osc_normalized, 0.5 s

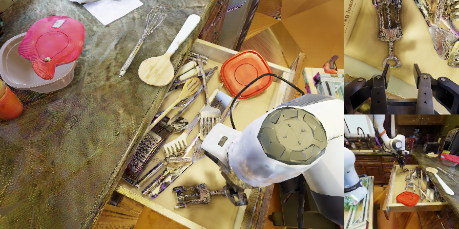R 461 172 -61, -1 -5 -100, 17 -98 4, 42. Camera 593 288 514, 3 -45 -89, -100 -7 0

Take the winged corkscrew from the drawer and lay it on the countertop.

[0.019, 0.082, -0.014, 0.065, -0.005, 0.053, 0.06]
